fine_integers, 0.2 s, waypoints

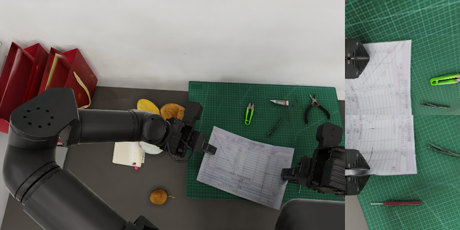R 197 -167 92, 0 0 -100, -33 -94 0, 9. L 282 66 21, -5 -54 -84, -35 -78 52, 0. Camera 131 207 856, 32 1 -95, 5 -100 1
19741,-16660,9181,30957,-5223,-36,860,28200,6572,2089,25236,-4706,693,0

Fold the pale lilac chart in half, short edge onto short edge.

20465,-14713,11459,30967,-5220,-4,0,28137,6575,1581,25229,-4716,682,0
